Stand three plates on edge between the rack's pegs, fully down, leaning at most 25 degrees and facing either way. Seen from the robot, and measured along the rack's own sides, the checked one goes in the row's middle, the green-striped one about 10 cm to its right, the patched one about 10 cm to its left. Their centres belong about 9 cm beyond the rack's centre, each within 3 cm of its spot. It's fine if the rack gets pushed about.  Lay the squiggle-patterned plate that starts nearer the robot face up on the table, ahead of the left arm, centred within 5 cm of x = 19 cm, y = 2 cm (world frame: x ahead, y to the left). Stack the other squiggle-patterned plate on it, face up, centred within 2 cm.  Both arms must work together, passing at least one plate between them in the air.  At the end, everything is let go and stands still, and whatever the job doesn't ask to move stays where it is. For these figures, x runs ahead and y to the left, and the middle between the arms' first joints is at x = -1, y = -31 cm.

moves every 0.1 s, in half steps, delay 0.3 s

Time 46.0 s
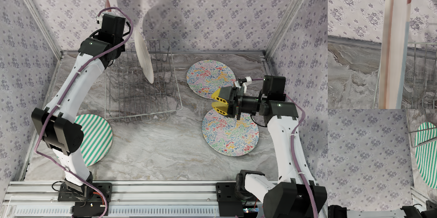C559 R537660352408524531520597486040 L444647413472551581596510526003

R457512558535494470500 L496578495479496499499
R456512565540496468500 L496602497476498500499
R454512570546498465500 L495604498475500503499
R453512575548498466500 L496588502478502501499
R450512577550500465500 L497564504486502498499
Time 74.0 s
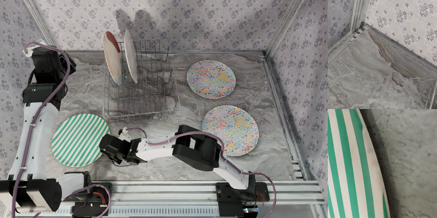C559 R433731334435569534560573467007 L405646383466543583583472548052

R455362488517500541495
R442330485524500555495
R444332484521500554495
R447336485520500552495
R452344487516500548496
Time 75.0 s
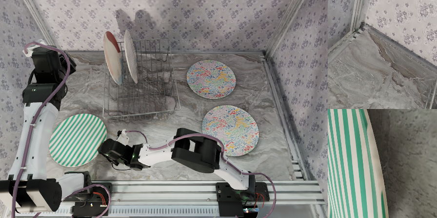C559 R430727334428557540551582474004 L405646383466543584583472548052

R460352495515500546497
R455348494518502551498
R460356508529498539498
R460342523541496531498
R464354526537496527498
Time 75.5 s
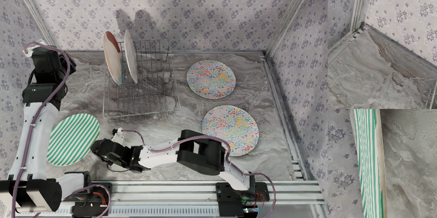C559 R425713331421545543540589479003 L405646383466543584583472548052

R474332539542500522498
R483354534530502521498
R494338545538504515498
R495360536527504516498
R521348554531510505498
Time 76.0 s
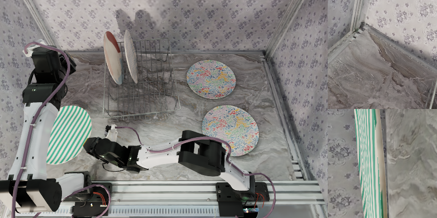C559 R421703332418534546537593498003 L405646383466543583583472548052

R547338573532516498498
R545358567526516499498
R564352576525522497498
R581356574523528493498
R567388557517522494498
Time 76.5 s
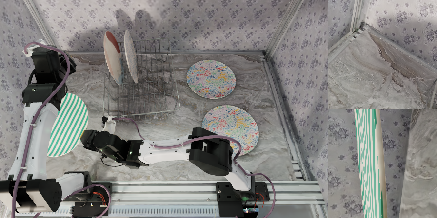C559 R422690335419530550541590512003 L405646383466543584583472548052

R582386561518526491498
R594382564520530491498
R613370566525534484498
R588384556521528492498
R593374556525530493498
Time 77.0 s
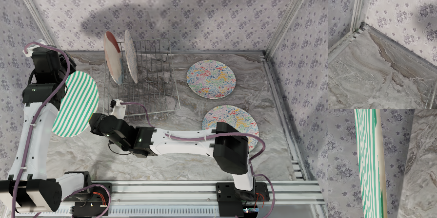C559 R436673345429531564553583518003 L405646383466543584583472548052

R592372554528530489498
R604368557533534480498
R583388549525528488498
R588382551528530489498
R593382551530532484498
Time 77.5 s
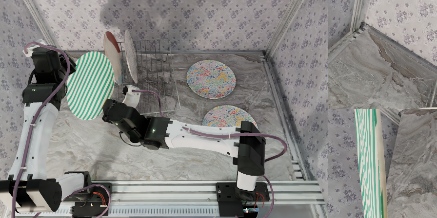C559 R451658352444530577567572521003 L405646383466543584583472548052

R601378559531536477498
R608370564533540476498
R587392549524532486498
R586402552523534483498
R587410558520534477498
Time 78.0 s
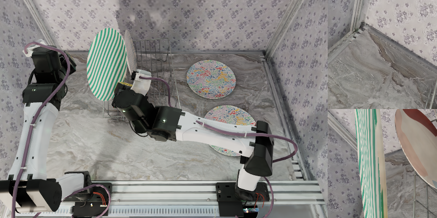C559 R464643360460523589580556521003 L405646383466543584583472548052

R586420575518536472498
R585436586515540471498
R564464574510532473498
R538504577501526469498
R520534585495520465498
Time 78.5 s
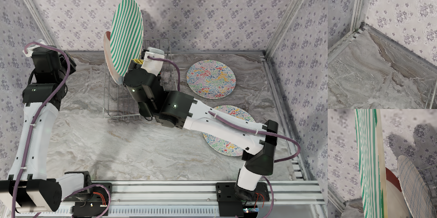C559 R479626370480514597590542513003 L405646383466543584583472548052

R514546595491518462498
R513558598488514466498
R510560592488510470498
R506560588486506476498
R499546569490502483498
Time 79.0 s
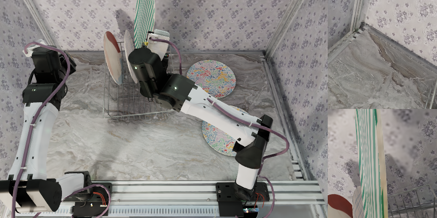C559 R487625384498514599597525499003 L405646383466543584583472548052

R494550567489500485498
R495556569489498485498
R495560578489498485498
R497556570490500489498
R497552563491500491498
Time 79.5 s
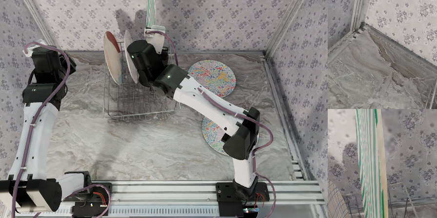C559 R489635397505521598599509493003 L405646383466543584583472548052

R495542555494500492498
R493532552497500495498
R497528550497500495498
R500526547
R498520543500500500498
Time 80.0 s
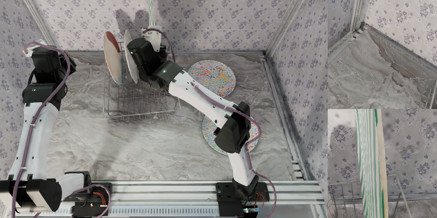C559 R489645406507526596600499493003 L405646383466543584583472548052

R499516540
R496514539502502504498
R496512539502502504498
R497512541
R499510536
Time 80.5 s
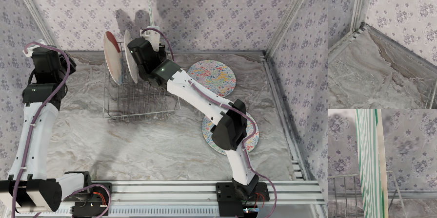C559 R489649410508528596599492493003 L405646383466543584583472548052

R502508532503502505498
R500504529503502507498
R499502527503502507498
R499502527503502507498
R499500527504502509498
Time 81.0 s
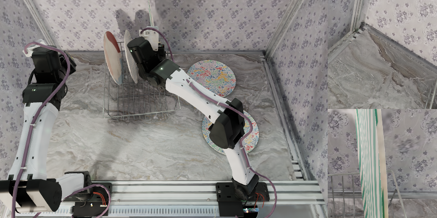C559 R489651412509529595599490494003 L405646383466543584583472548052

R500502524503502507498
R499500516503502507498
R497494508503500505498
R496492500
R497492499
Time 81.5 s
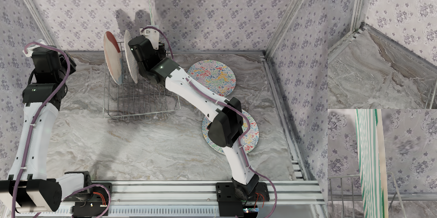C559 R489652415510528595599491493003 L405646383466543584583472548052

R499496498
hold
hold
hold
hold
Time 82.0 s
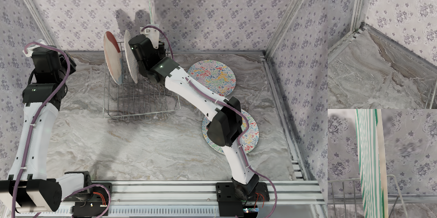C559 R489652415509528596599493493003 L405646383466543584583472548052

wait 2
R497490495498502501498
R497482493494504501498
R497502495488504499498
R501540497480504494498
R504582498473502484498
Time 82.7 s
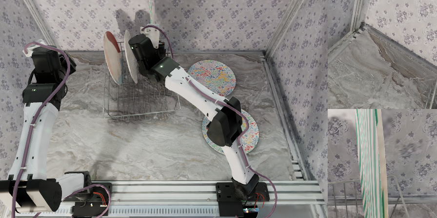C559 R489650416509527596600495492003 L405646383466543584583472548052

R500598500469500481498
R497592499472498482498
R501566497478500486498
R505546497482500491498
R508536498485502492498
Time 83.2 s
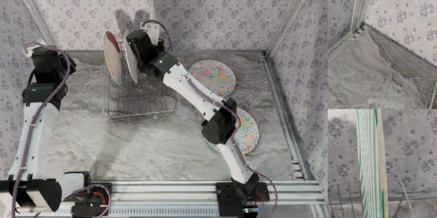C559 R488651416509532594600498491003 L405646383466543584583472548052

R511540499485502492498
R512548501484502490498
R512556503482502486498
R512554503484502485498
R512546503487502486498
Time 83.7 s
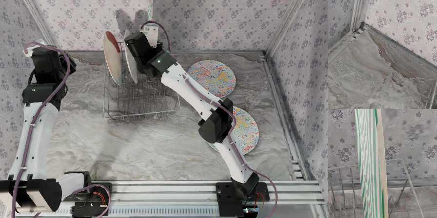C559 R487654416508537593600497492003 L405646383466543584583472548052

R513536500488502488498
R513532500490502489498
R513532500490504489498
R513530500490504489498
R512528501490504489498
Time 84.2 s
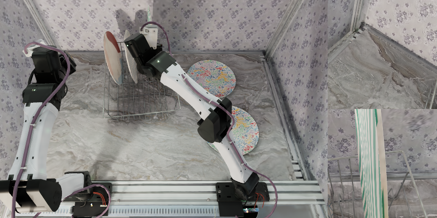C559 R487658416508540591600496493003 L405646383466543584583472548052

R509522500494502492498
R508510498
R505500497
R503492496
R504482498
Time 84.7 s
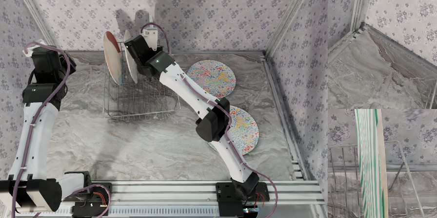C559 R488662416510544589599491493003 L405646383466543584583472548052

R504480498
R503482496
R504480498
R504478498
R504472498506500504498
R504472498506500504498
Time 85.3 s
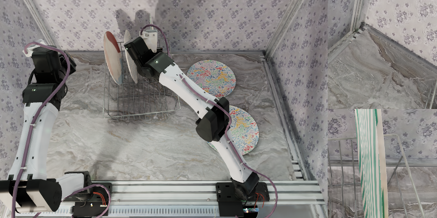C559 R488665416511546588599489493003 L405646383466543584583472548052

R504476498
R502484499
R500496500
R500506500
R498510501
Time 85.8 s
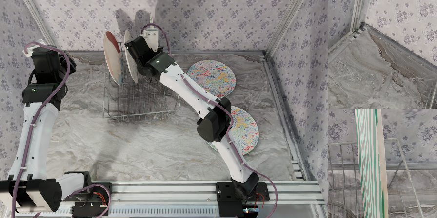C559 R488662416510544589599492493003 L405646383466543584583472548052

R498510501
R498510501
R498508501
R496518502496500497498
R495526504496500495498
R492536506493500494498
R491548509492500493498
R489560510491500491498
R485574511489500490498
R491594513488500493498
R493614514487500495498
R497626512485500501498
R504598509489500510498
R507560510498500519498
